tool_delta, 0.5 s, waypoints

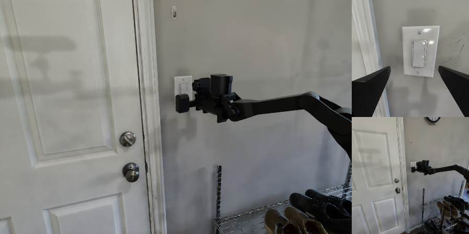R 44 146 814, -50 -4 86, 87 -1 50, 86. Camera 526, -1 26 96, 100 3 0

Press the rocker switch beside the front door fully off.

R500501506500500500422
